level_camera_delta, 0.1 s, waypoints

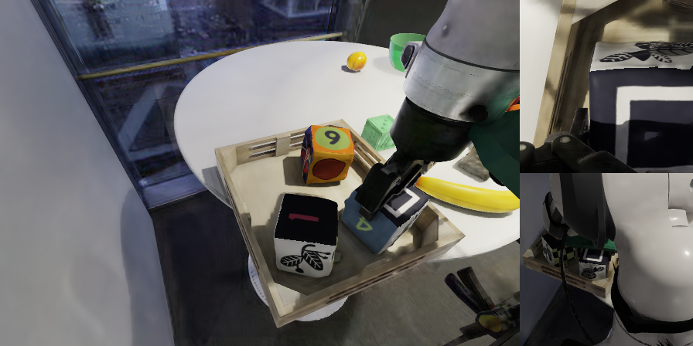R 186 295 223, 0 100 0, -81 0 -58, 88. Camera 358, 1 73 69, 100 -1 0

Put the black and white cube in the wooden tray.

R500450500500500500500
